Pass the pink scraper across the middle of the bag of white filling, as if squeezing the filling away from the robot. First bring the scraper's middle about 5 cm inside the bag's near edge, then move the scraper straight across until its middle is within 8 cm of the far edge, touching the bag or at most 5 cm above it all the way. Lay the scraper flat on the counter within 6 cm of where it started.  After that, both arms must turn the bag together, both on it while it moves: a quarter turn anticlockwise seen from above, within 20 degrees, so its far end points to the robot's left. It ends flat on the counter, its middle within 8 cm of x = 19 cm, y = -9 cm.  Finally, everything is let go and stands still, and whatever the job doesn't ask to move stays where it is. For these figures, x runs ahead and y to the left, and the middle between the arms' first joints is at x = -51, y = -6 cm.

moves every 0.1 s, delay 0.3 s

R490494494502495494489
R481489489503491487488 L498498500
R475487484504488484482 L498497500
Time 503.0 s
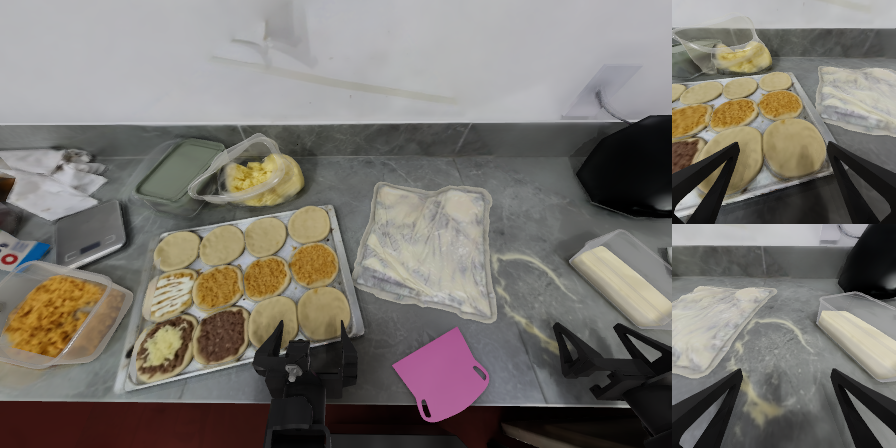C557 R607612269503539592600498497100e614606148 L488609271501538593600500499099e475606150

R476487484504488484490 L498498500
R477487485504489483484 L498498500
R475488485505489484490 L498499500
R475490484504488484486 L498499500
R476493484504489484492
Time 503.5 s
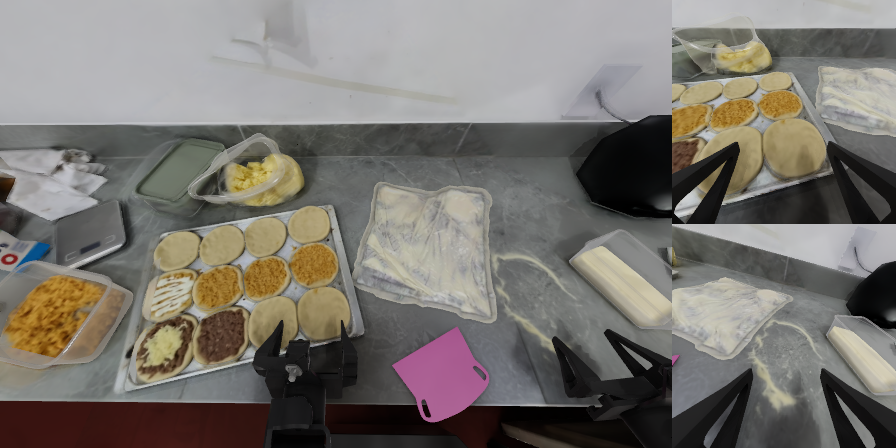C557 R597608264497534594597477512074e618604144 L488609271501538593600500499099e475606150

R477493484504489484488
R474495484503489484493
R475495484504489484491
R475495484504489485495
R476497483504489484494
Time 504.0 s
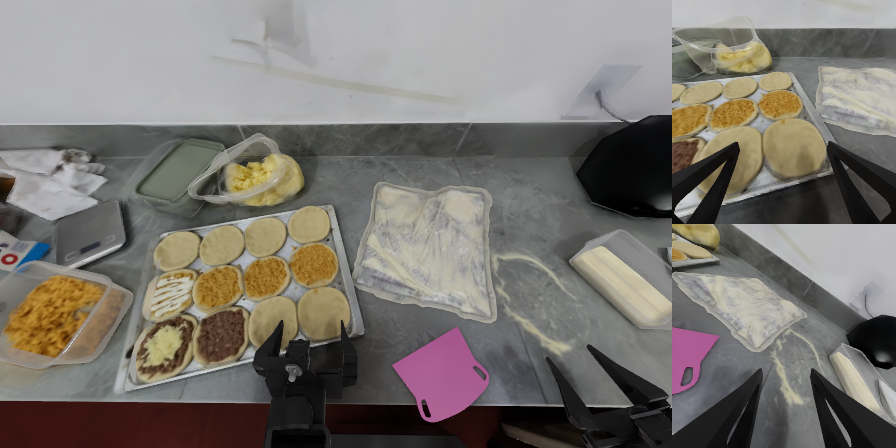C557 R585604257488529595583450526052e623602142 L488609271501538593600500499099e475606150

R476498483504489484500
R476499483504489484500
R475499483504490484500
R475501484504490484500
R474501484504489485500
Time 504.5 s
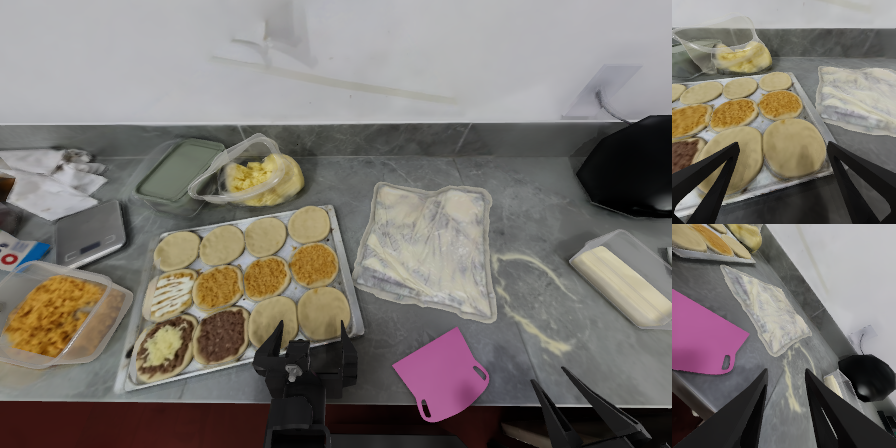C557 R573602250479527594560428534041e627601142 L488609271501538593600500499099e475606150

R476503485504489485500
R477503487505489484500
R477504488505489484500
R477505487505489484500
R478506488505490485500
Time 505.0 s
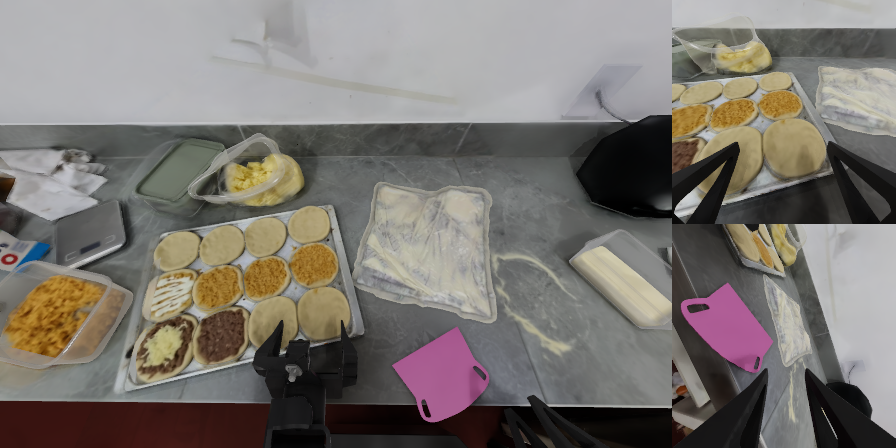C557 R560604242470529591531413538041e630600145 L488609271501538593600500499099e475606150

R481506490504491488500
R486506493503493490500
R494505497502496493500
R496505499502497494500
R496506499502497493500
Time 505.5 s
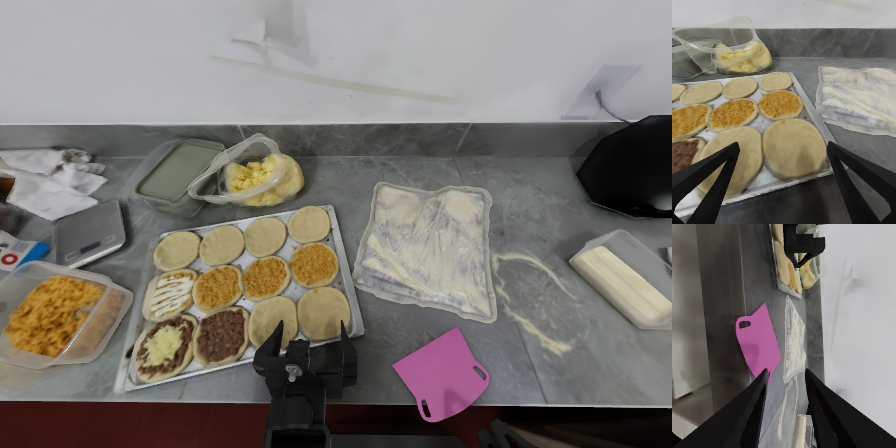C557 R549607235462532587504407536041e631600151 L488609271501538593600500499099e475606150

R495507498502497493500
R496507499502497494500
R497507499501497494500
R497507499502497494500
R497506499502497494500
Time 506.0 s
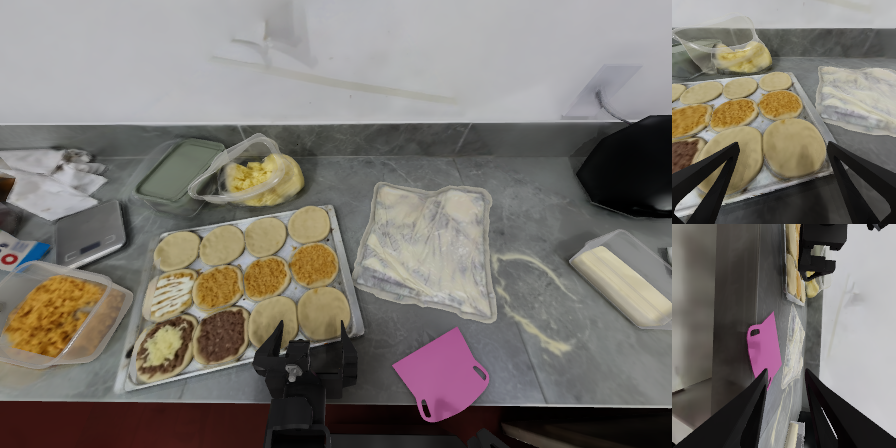C557 R545608233460533586495406533041e631601154 L488609270501538593600500499099e475606150

R499507500501498495500
R502504502501499496500
R503503503501500497500
R503503503
R503502503
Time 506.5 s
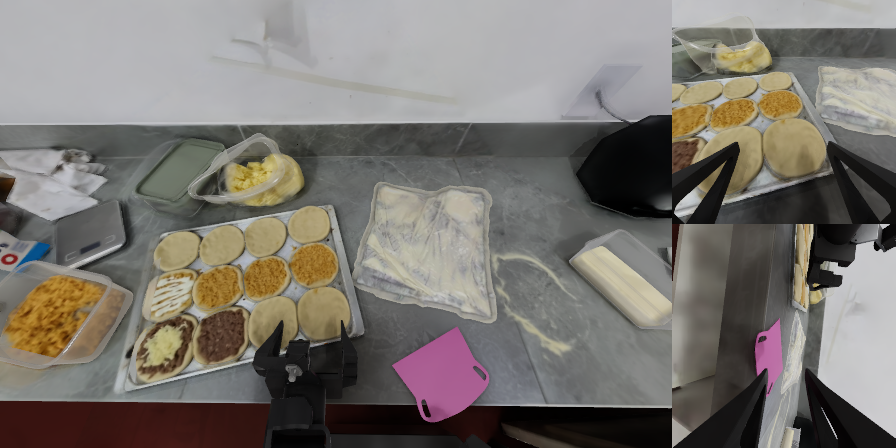C557 R543610232458534584488406532041e631601155 L488609270501538593600500499099e475606150

R503502503
R502503502
R501502501
hold
hold
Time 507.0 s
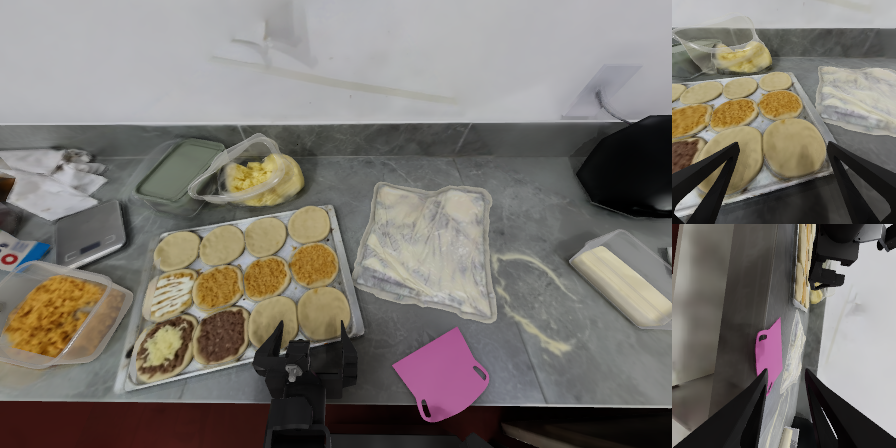C557 R543610232458534584487406532041e631601156 L488609270501538593600500499099e475606150

hold
R505509498507500503500
R509518495514500507500
R512538489510500504500
R508545487506500502500
R502533495507500503500
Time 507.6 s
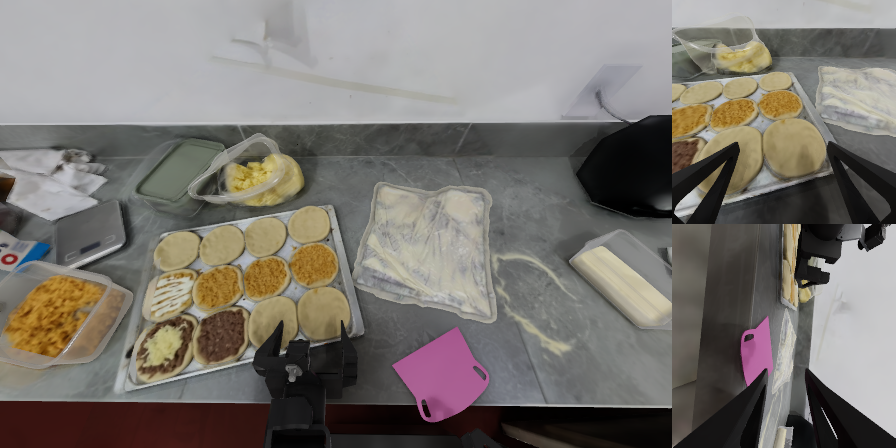C557 R544607234458521588493402520041e632600156 L488609270501538593600500499099e475606150

R499527500507500503500
R494522505504500502500
R490516508501501502500
R490505511502501502500
R491501510
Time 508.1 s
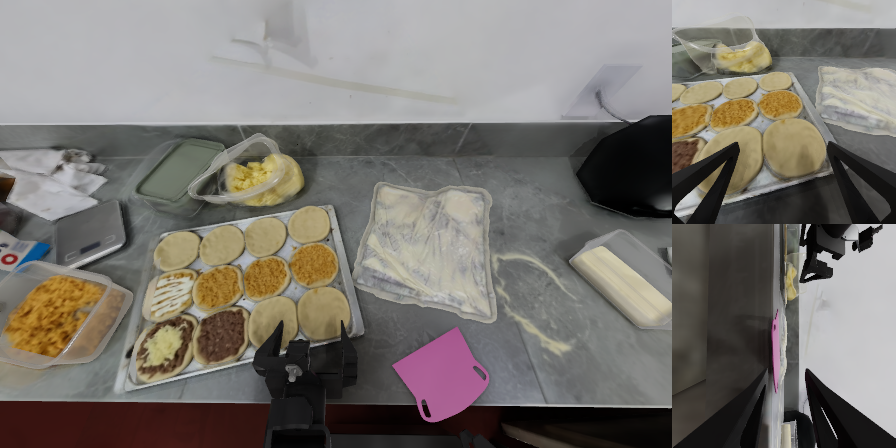C557 R548621232457503590499400502041e634599153 L488609270501538593600500499099e475606150

R493500508
R492498508
R493498506
R494498506
R494499507
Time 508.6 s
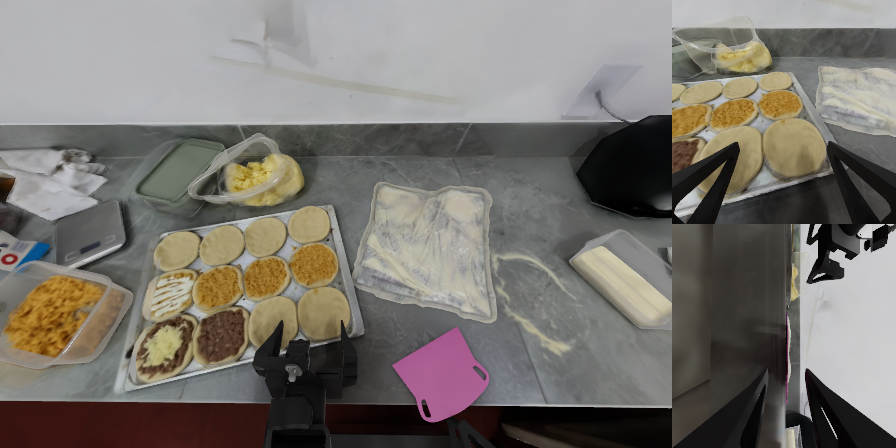C557 R545624236457501590499400500041e630601156 L488609270501538593600500499099e475606150

R493498508
R494497506
R495498502
R497499501
R497499501
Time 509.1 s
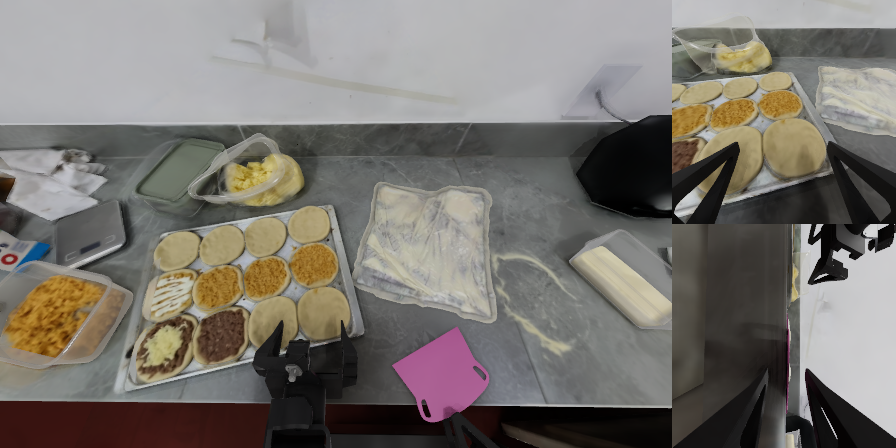C557 R544624238456500590499400500041e629602157 L488609270501538593600500499099e475606150

R497498501
R497498501
R497498500
R498499500
hold
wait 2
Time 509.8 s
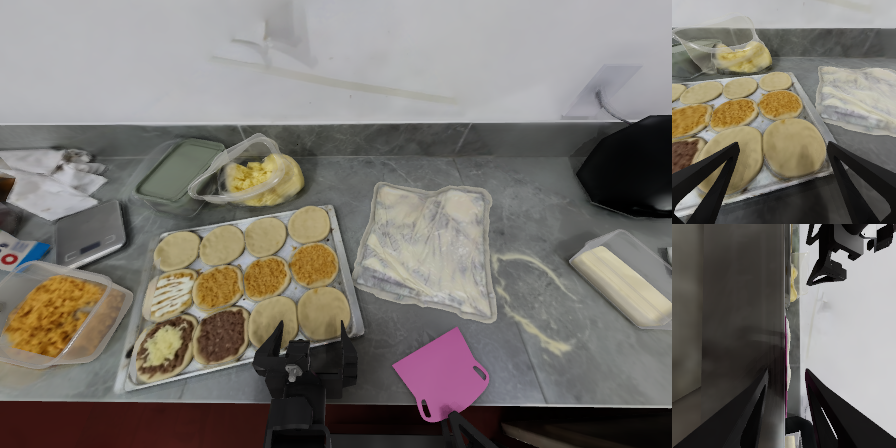C557 R543623238457500590500400500041e628602158 L488609270501538593600500499099e475606150

hold
R500500500500500500460
R500500500500500500460
R500499500500500500474
R500500500500500500494
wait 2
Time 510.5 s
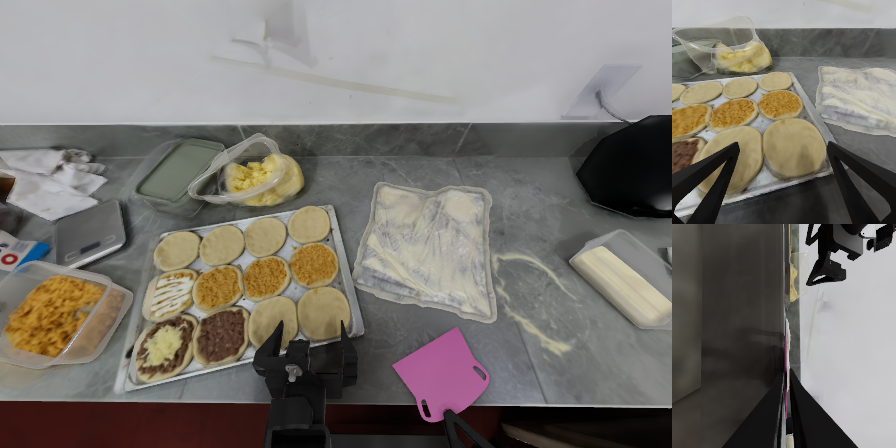C557 R543623239457500590500400500004e628602158 L488609270501538593600500499099e475606150

hold
R500488499495500498499
R500476498490500495499
R501465498490500495499
R503461499491501496499
R500460507490506497499
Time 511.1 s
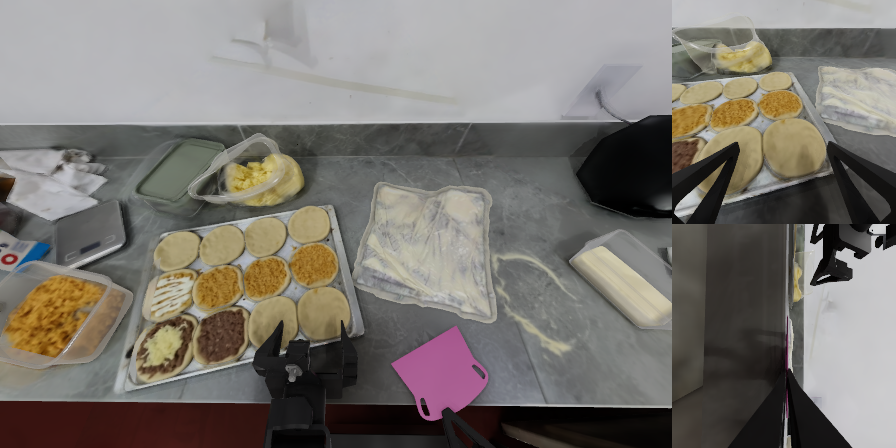C557 R542623239457508590497400507002e627602158 L488609270501538593600500499099e475606150

R496457515490510497499
R490460524495512500499
R489466527499511503499
R495487528497510501499
R498496531497510499499
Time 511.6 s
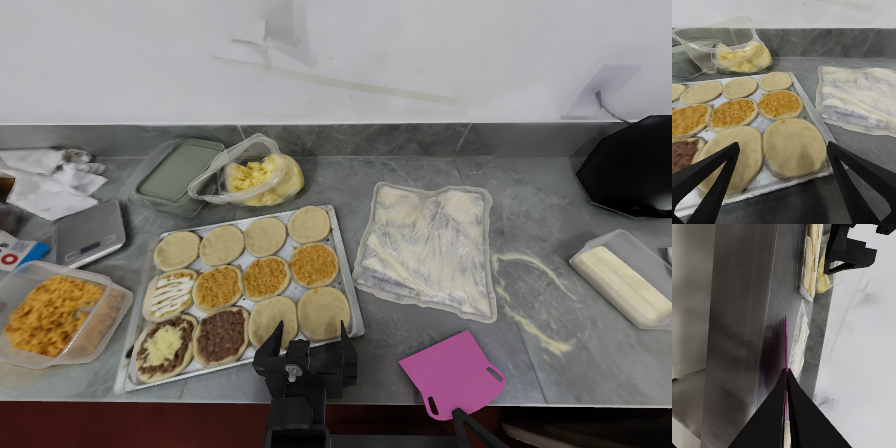C557 R542612241469535589487406532002e624603160 L488609270501538593600500499099e475606150

R498500537498510499499
R497503539498509499499
R499504527498506499499
R500505528498506499499
R501506531498506499499
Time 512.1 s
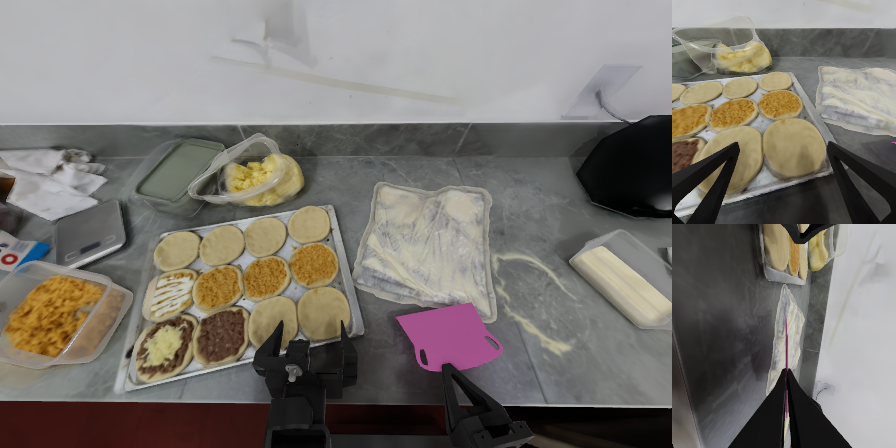C557 R540606256484538591495407538002e607606168 L488609270501538593600500499099e475606150

R499505535499506499499
R500503530500505499499
R500507522499504498499e498494523
R501507519499503498499e502494521
R502503518501502497499
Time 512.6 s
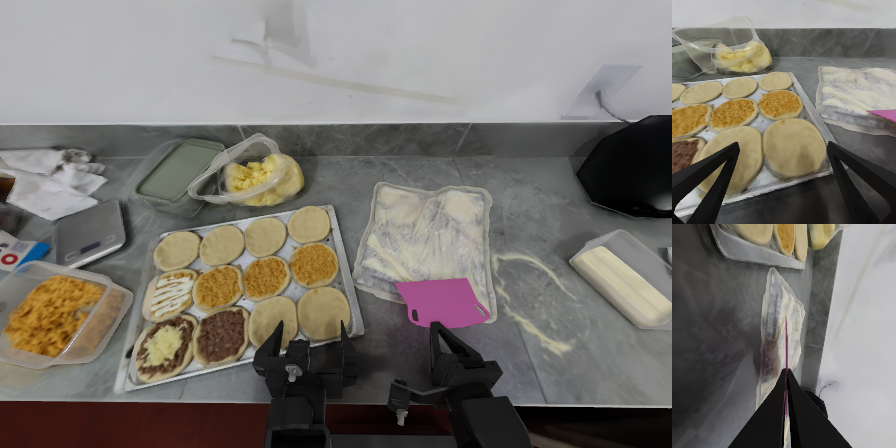C557 R539607270493540592499408540002e600606178 L488609270501538593600500499099e475606150

R501504512
R501505509499501499499
R499501509
R499499510500502500499e503495515
R500501510e505494516
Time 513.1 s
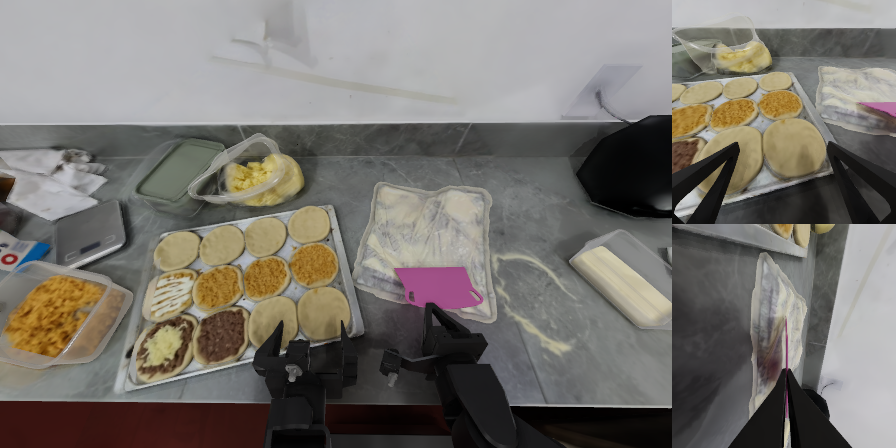C557 R540609278499541591500409541002e598604185 L488609270501538593600500499099e475606150

R501501511502500497499
R504504506
R504506502
R504503501
R504502501
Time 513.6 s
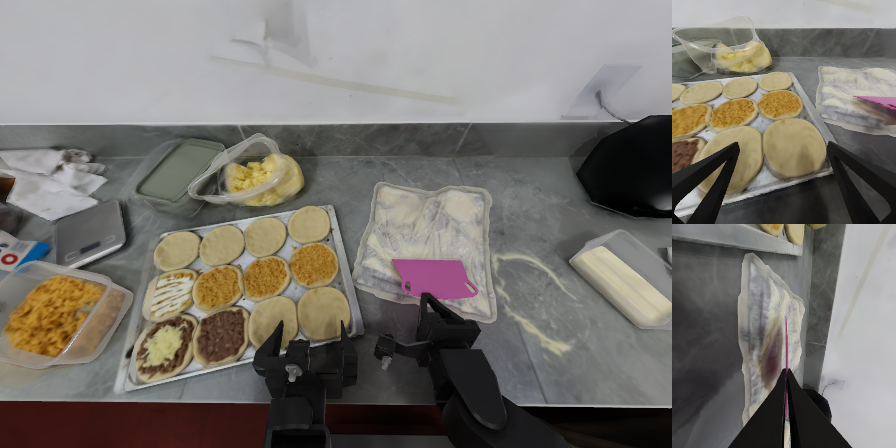C557 R539608282500541591503409541002e598602189 L488609270501538593600500499099e475606150

R504502501
R504502501
R504501502
R502500502
hold
hold
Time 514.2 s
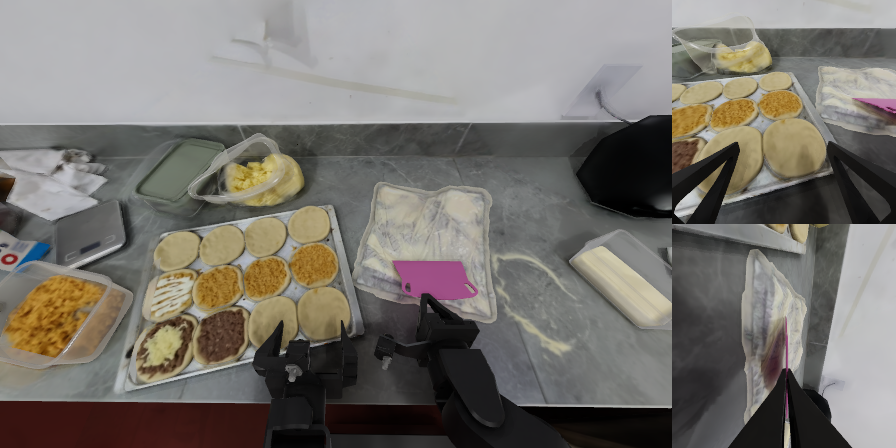C557 R539609282500541591502409541002e598602190 L488609270501538593600500499099e475606150

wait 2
R505500514
R508500529
R511499531
R513501532
R513504532e508486525
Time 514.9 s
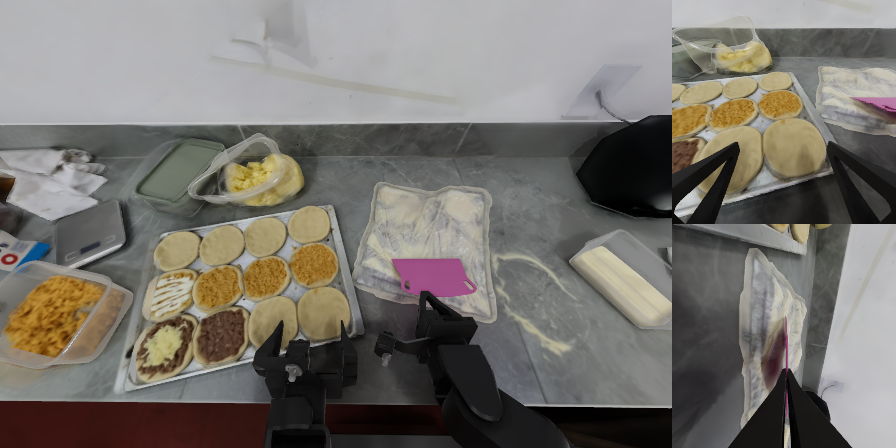C557 R539609285499541591500409541002e599601192 L488609270501538593600500499099e475606150

R512504529e508486525
R514500532
R508504531
R507505526
R508501529
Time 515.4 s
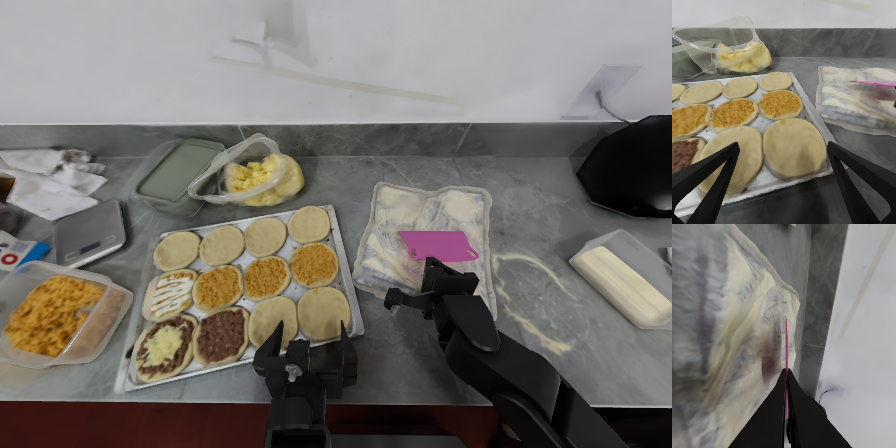C557 R545608300501539592501408539002e601595204 L488609270501538593600500499099e475606150

R509502532
R509502529
R507501529
R504503530e496478525
R504503527e495478523
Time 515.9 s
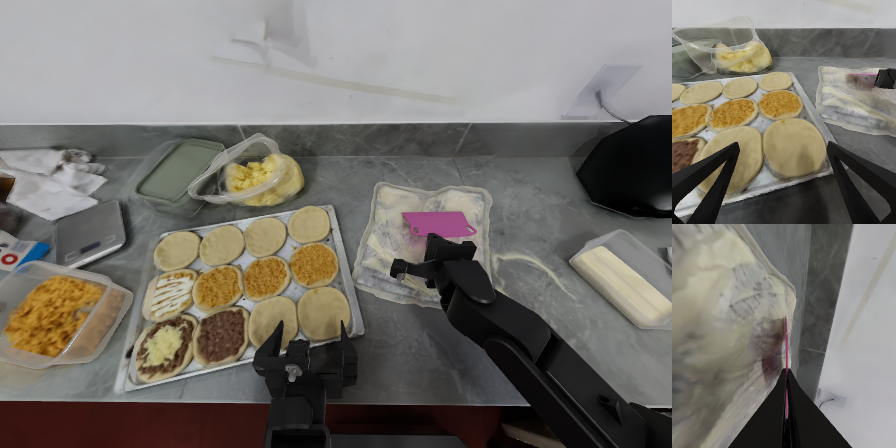C557 R550609315501539592499408539002e602588214 L488609270501538593600500499099e475606150

R505500529
R506505527
R504507524
R498502514
R496503510
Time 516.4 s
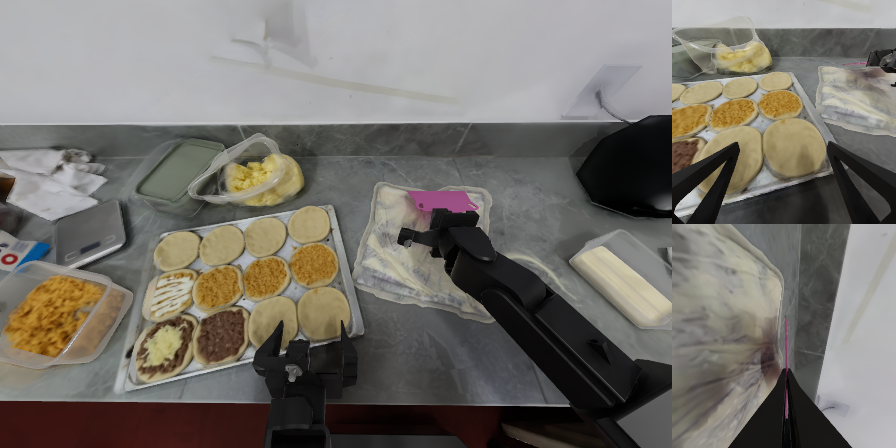C557 R555609330501539592500408539002e601579224 L488609270501538593600500499099e475606150

R496504510
R497502512
R496499511
R495500508
R495502505
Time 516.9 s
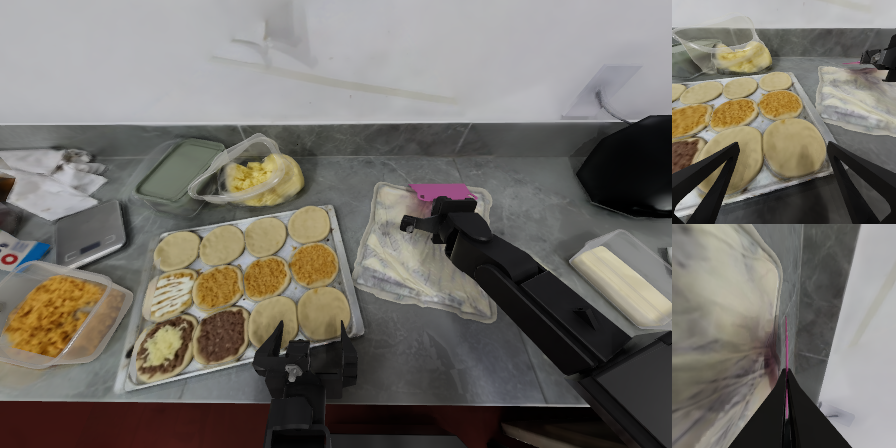C557 R558610338501540592500408540002e598571230 L488609270501538593600500499099e475606150

R495501505
R495501506e491485509
R494499506e489483510
R493499503
R491501499
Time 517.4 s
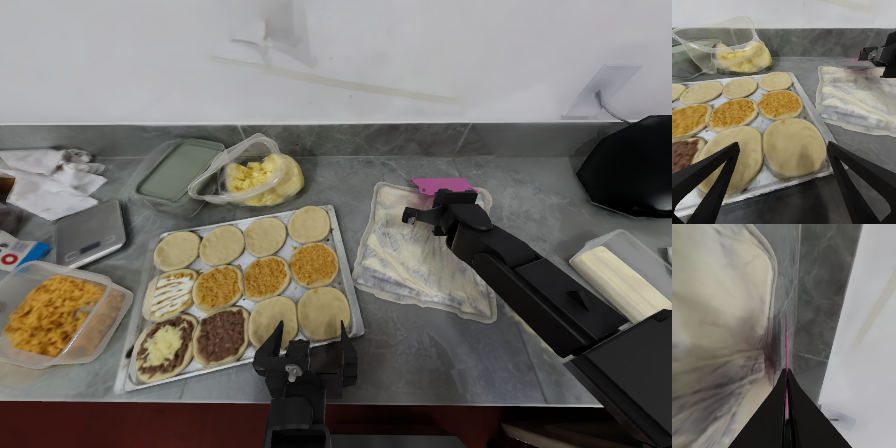C557 R559610342502540591501409540002e595566234 L488609270501538593600500499099e475606150

R489503497
R488501498
R489501498
R491499498
R496499500
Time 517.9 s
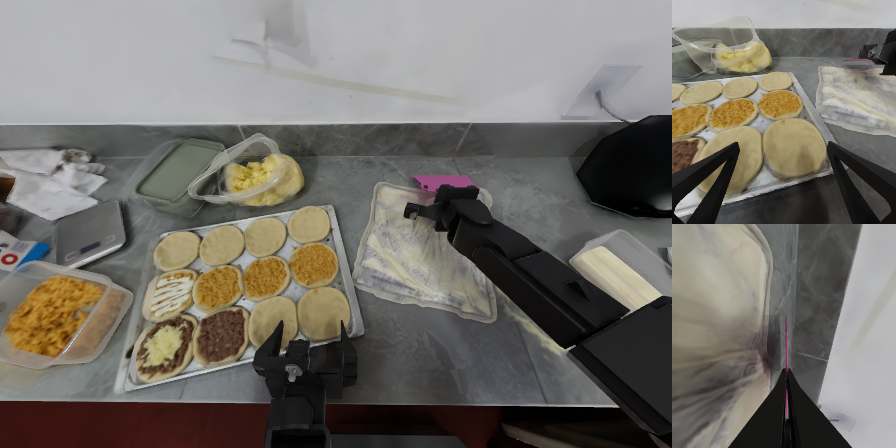C557 R560610344502540591500409540002e594562236 L488609270501538593600500499099e475606150

hold
R497493486
R495488473
R492483475503497503499
R496491472502498502499
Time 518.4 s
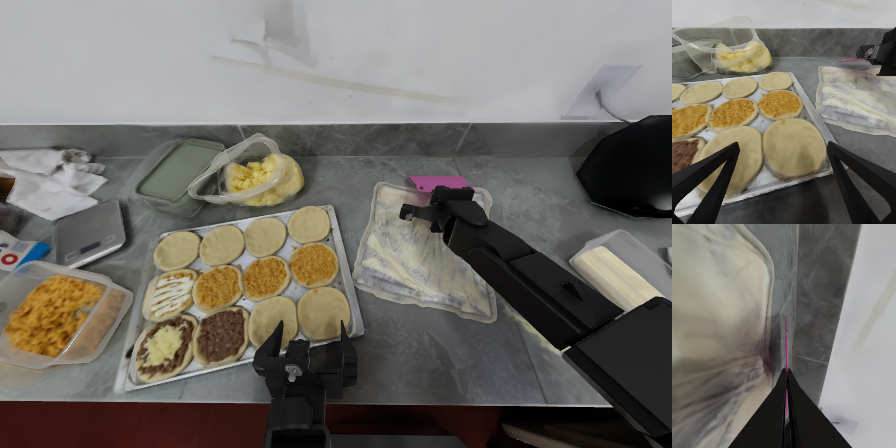C557 R558610343503542591500409542002e594563235 L488609270501538593600500499099e475606150

R495492468
R493491471503498502499
R495499468
R497500466
R497499464
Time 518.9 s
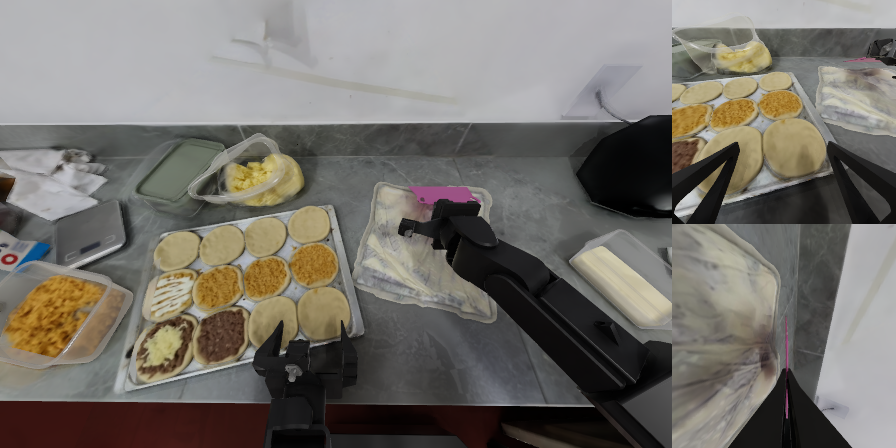C557 R554606330501542591501409542002e603575227 L488609270501538593600500499099e475606150

R495499463502499500499
R495498462
R495499461
R498500474
R499499474
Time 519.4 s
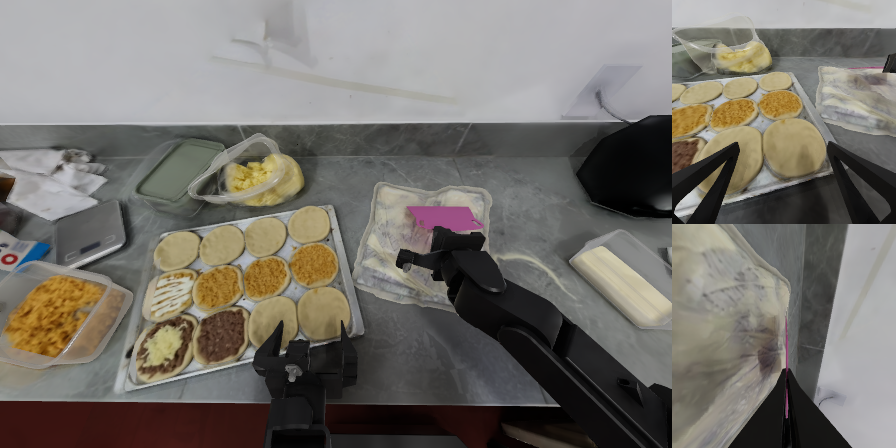C557 R551606314501541591501409541002e607584217 L488609270501538593600500499099e475606150

R500499469502501500499
R497499461
R497504470e510509484
R499500473502499499499e510507486
R501497470503499499499
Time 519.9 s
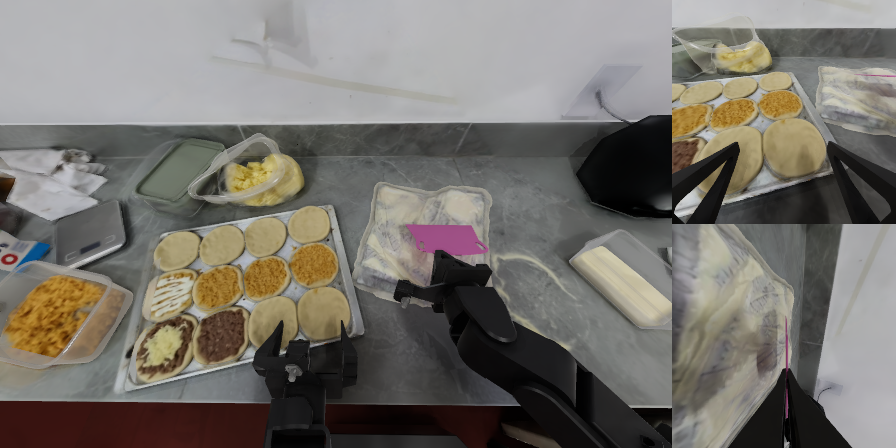C557 R548605299501540592502408540002e609591209 L488609270501538593600500499099e475606150

R498498462
R497504469
R498501472502500499499
R500497469504501499499
R496500460
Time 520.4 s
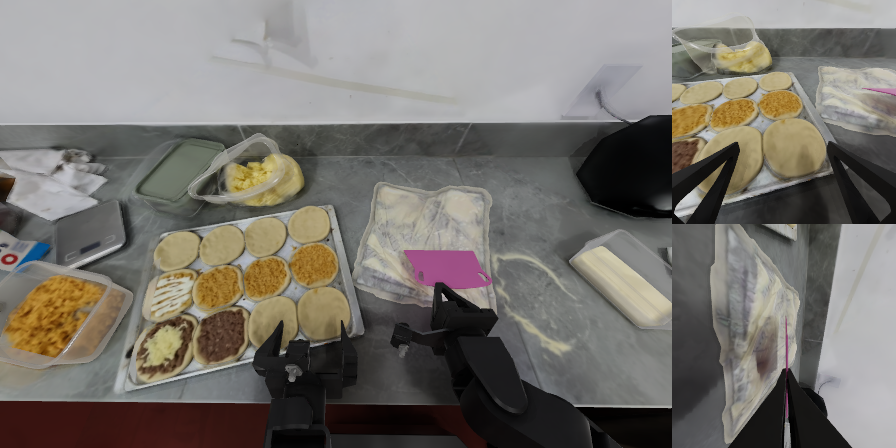C557 R544606284500539592502408539002e611596200 L488609270501538593600500499099e475606150

R499505471
R501501475502500499499
R502498471504501499499
R498501463
R497506459502499499499
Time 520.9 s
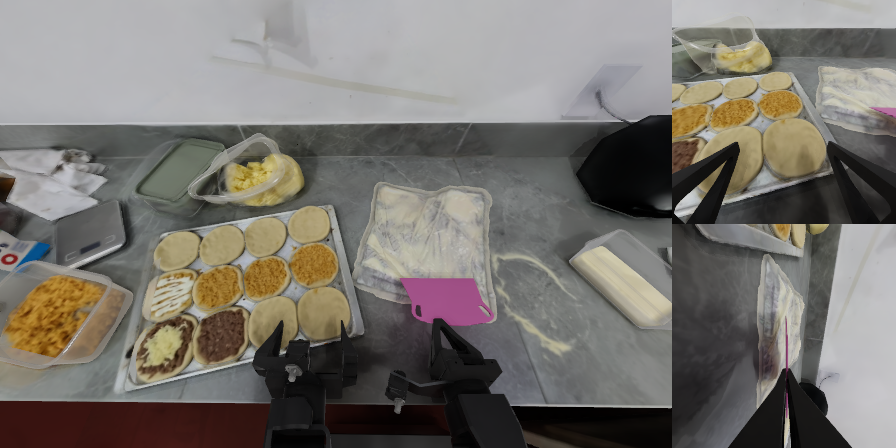C557 R542606270500537593501407537002e611600191 L488609270501538593600500499099e475606150

R499501462504499499499
R499502469
R500505468504500500499
R501505466507501500499
R501510471
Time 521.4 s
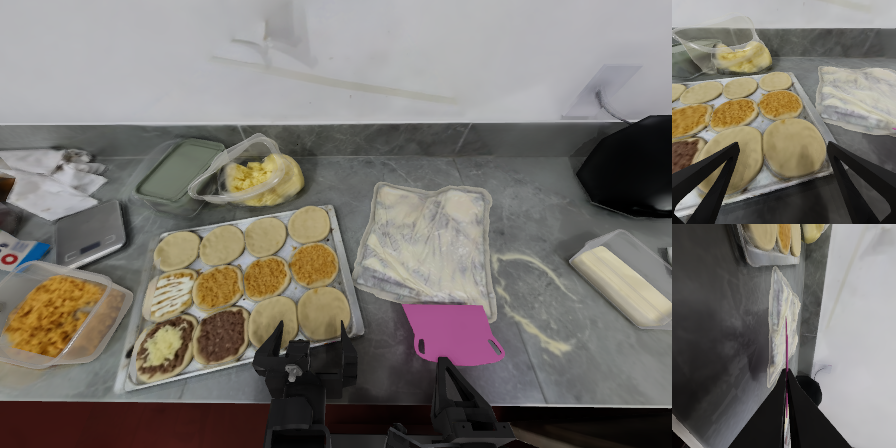C557 R539606255500532595501405532002e612603183 L488609270501538593600500499099e475606150

R502518474505499498499
R503518479511500499499
R502529478507499496499
R504537483505500495499
R505528493507500497499
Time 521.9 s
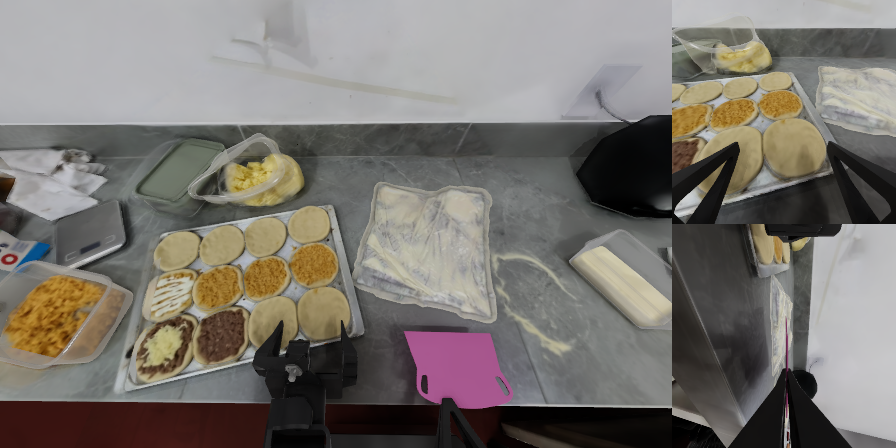C557 R537606243501518598505402518002e613605174 L488609270501538593600500499099e475606150

R505526497506500496499
R504522498504500496499
R503519498503500496499
R503514499503500497499
R502512499503500498499
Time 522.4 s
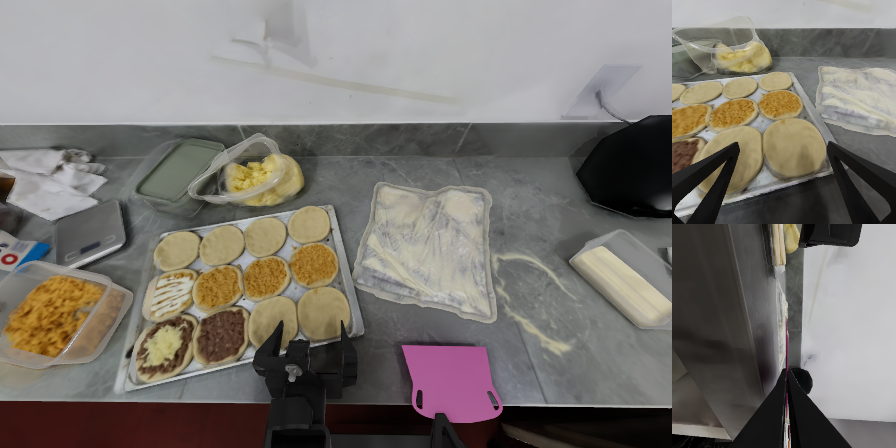C557 R538616239501506600504400506002e613605171 L488609270501538593600500499099e475606150

R501508499
R499508500
R498507501502500499499
R498507502
R500505502
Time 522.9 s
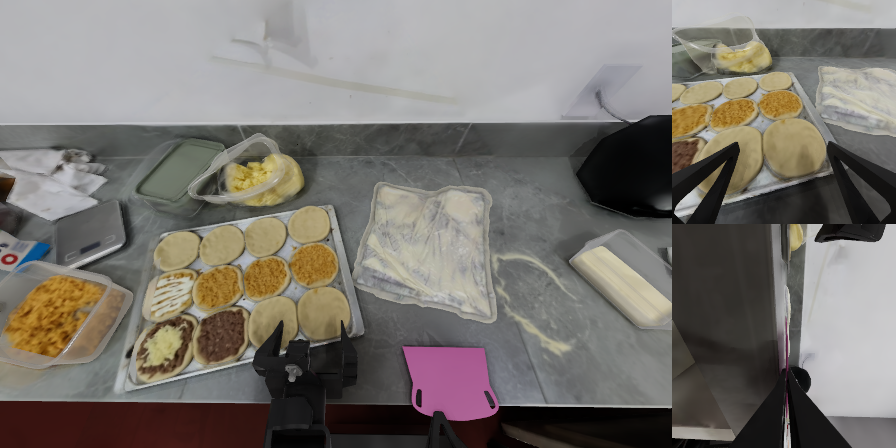C557 R539622239501503600501400503002e613605171 L488609270501538593600500499099e475606150

R500503501
R501502500
R500502500
R501502500
R501502500
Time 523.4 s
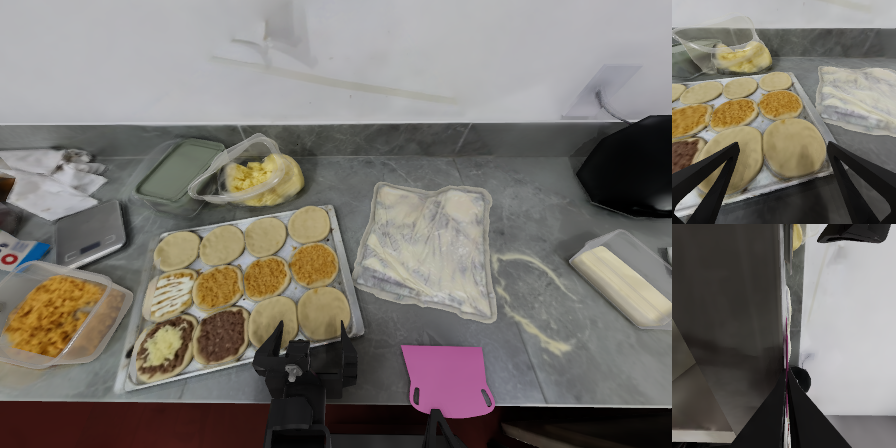C557 R538623239502501600501400501002e612605172 L488609270501538593600500499099e475606150

R500502500
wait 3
R500501500500500500529
R500501500500500500529
R500500500500500500522
R500498500
R500497500
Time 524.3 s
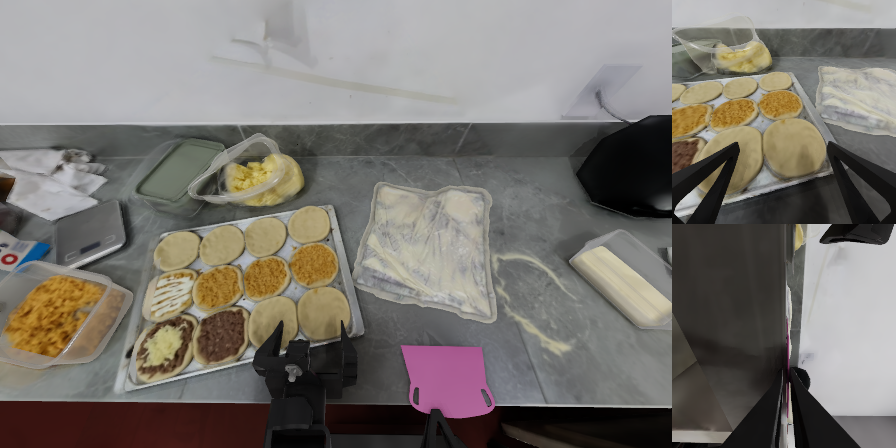C557 R538624239501501600500400501017e612605172 L488609270501538593600500499099e475606150

R500498500
hold
R500498487499499507500
R500498474497497514500
R500498474494497517500
R503499480493497517500
R505488492493499517495
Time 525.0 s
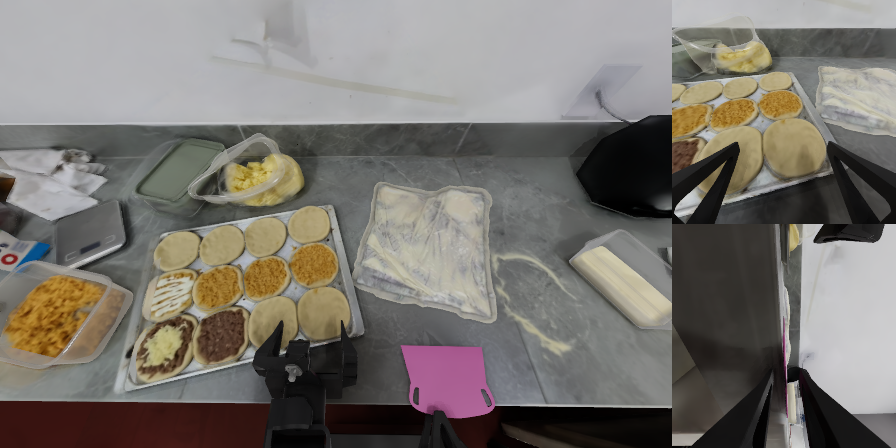C557 R538623238501500600507400500030e612605171 L488609270501538593600500499099e475606150

R505480495492499517495
R503477495492500518491 L509498513498502500468
R504479496492501517495 L517496525497505501468
R504486498495501511500 L517492527499505501480
R505487502495501511493 L519494528499506501470
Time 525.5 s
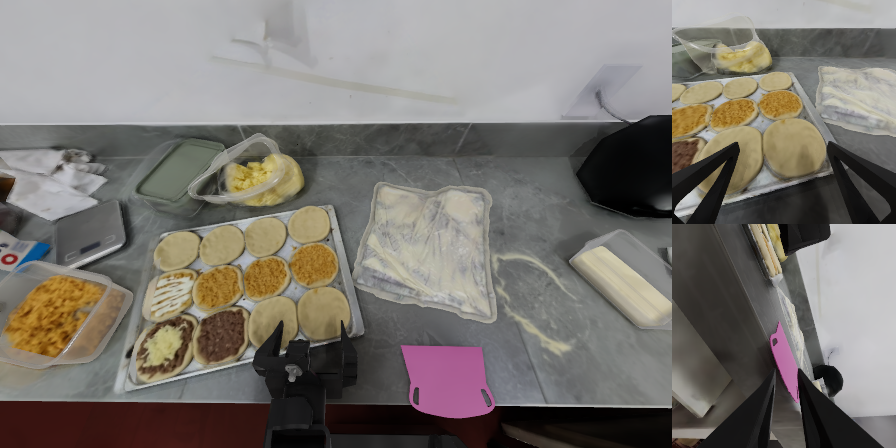C557 R537618231495512599537408513023e614606165 L488610270501539592600500499093e475606152

R505489506491502513493 L521501528496506501472
R506488506494502510500 L519504523496505500483
R504486510495503511496 L519496527498505500478
R503489514492504514500 L522500528496506501479
R502487514495503511500 L521502524497506501487
